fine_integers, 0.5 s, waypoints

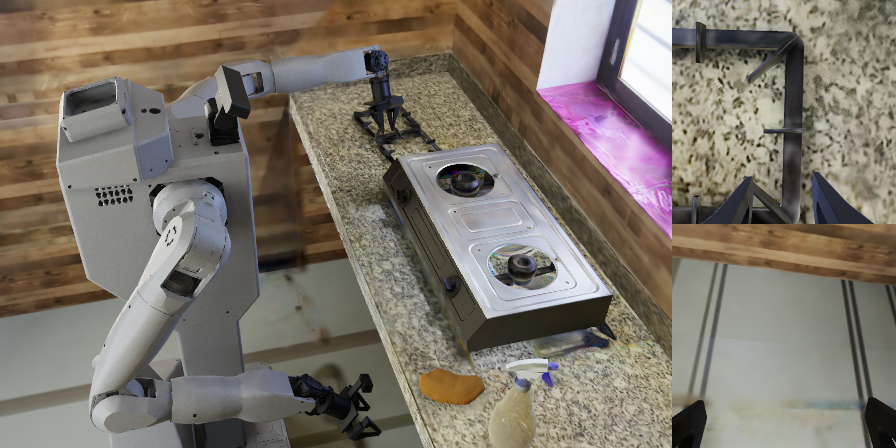R 362 -313 -236, 78 -9 -62, 1 -99 16, 89. L 635 485 94, 8 -43 -90, -98 -18 0, 33. Base. Camera -5 -1420 1361, 19 75 -64, 97 -24 0
36249,-31283,-23567,27064,1251,12850,8923,63499,48543,9353,21601,-17947,4917,3334,0,0,0

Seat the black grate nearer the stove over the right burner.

36259,-31290,-23575,27052,1208,12912,8923,63096,48137,8740,21517,-18311,4604,3342,-104,58,2
